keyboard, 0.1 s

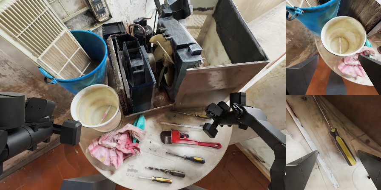R 331 707 218, -32 92 24, 64 2 77, 86. L -253 435 130, 10 84 54, 98 0 -19, 85. Camera 728, 0 89 46, 100 0 0

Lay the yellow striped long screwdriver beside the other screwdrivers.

R> r1 s2 q3 x14
